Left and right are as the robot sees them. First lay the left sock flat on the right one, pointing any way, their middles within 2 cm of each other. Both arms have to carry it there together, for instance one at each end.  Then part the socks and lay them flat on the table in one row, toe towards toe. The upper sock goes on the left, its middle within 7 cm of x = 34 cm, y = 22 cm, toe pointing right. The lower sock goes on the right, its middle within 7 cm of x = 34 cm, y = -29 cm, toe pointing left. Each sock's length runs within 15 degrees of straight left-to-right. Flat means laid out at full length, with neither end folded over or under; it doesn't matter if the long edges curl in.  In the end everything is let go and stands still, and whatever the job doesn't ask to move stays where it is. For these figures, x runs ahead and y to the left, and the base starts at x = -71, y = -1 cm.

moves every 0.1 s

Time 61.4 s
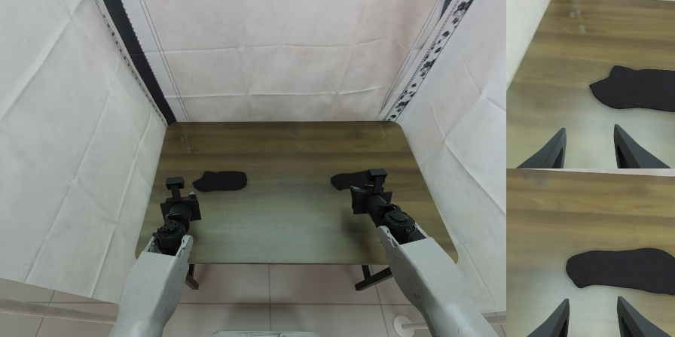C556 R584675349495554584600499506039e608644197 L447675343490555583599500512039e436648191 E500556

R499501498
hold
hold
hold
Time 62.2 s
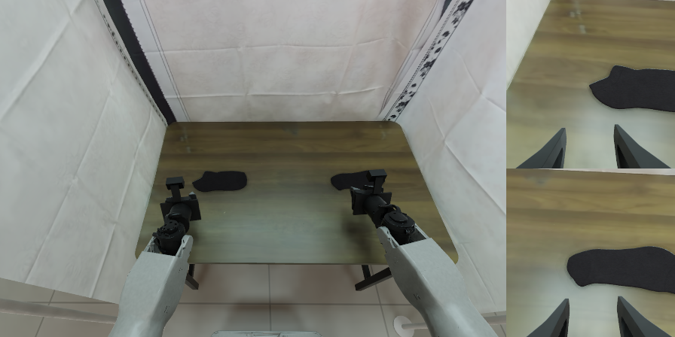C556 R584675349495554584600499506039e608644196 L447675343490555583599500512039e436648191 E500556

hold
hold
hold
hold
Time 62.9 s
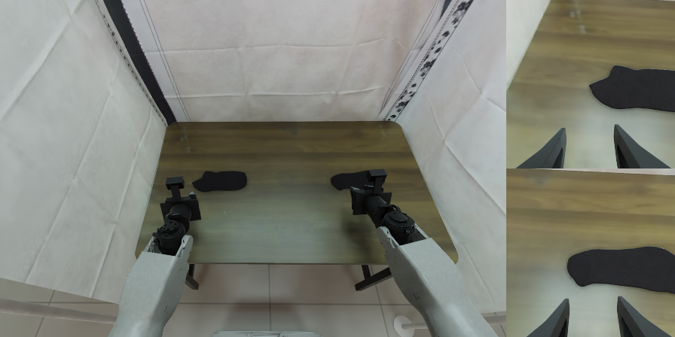C556 R584675349495554584600499506039e608644196 L447675343490555583599500512039e436648191 E500556

done
